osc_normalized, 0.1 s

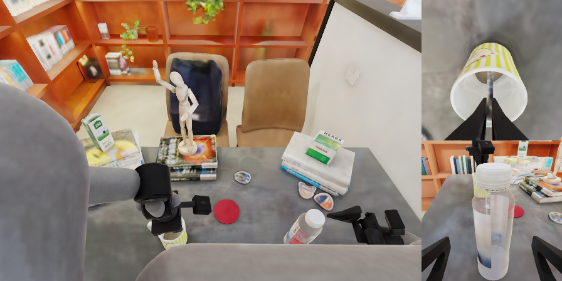R 267 -262 132, 15 98 -8, 99 -15 1, 82. L 291 166 108, 1 0 -100, -99 -17 -1, 5. Base. Camera 65 60 675, 69 0 -72, 1 -100 1

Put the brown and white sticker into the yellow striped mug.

[0.000, 0.000, 0.000, 0.000, 0.000, 0.000, -0.86, -0.007, 0.001, -0.048, 0.000, 0.000, 0.000, 0.98, 0.000, 0.000, 0.000]
